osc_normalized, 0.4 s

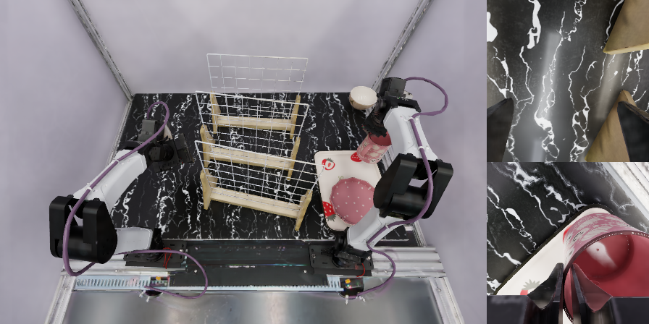R 400 -429 163, 46 -37 -81, -64 -77 -2, 6. L 292 252 97, 52 -13 -84, 21 -94 27, 88. Camera -142 -5 854, 51 3 -86, 4 -100 -1

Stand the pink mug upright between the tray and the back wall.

[0.282, 0.007, 0.073, 0.016, 0.014, 0.454, 1.00, 0.000, 0.000, 0.000, 0.000, 0.000, 0.000, -1.00]
